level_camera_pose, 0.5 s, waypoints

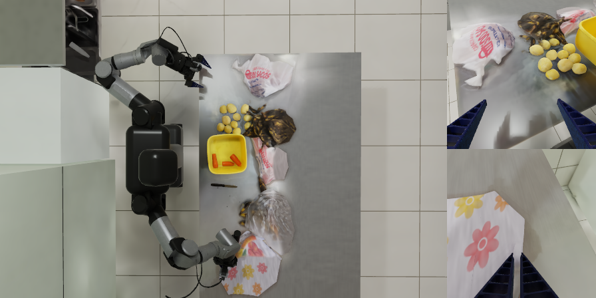R -33 1940 -668, -10 67 -74, -99 3 16, 10. L -120 1833 342, 77 56 -32, -38 -2 -93, 103. Camera 1993, -2 100 -1, 100 2 0
R492985083490567426401503516010 L470958336577556468462498407103

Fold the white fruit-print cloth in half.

R489967075507567426401495487000
